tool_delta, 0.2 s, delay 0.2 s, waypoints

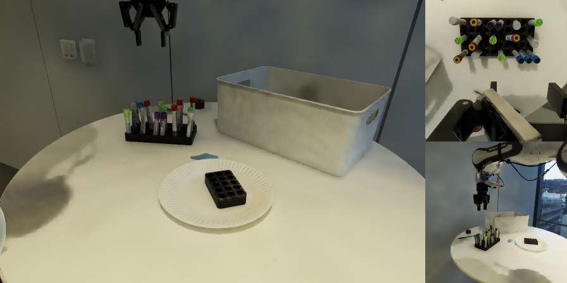R -156 99 779, 0 100 -1, -100 0 10, 61. Camera 346, 1 44 90, 100 -3 0

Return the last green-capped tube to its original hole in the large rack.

done
